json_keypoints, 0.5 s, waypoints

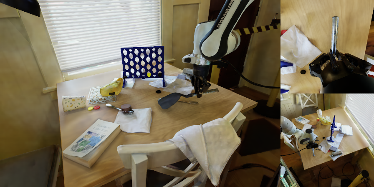R 468 21 38, -1 0 -100, -88 47 1, 20. Camera 160 718 459, 64 -60 -48, -71 -70 -7
{"arm": {"points": [469.6, 20.2, 157.9, 485.8, 11.1, 37.7, 450.5, 29.9, 38.2]}}

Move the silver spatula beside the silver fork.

{"arm": {"points": [409.5, 49.9, 157.3, 418.2, 45.5, 37.2, 399.8, 53.5, 37.3]}}
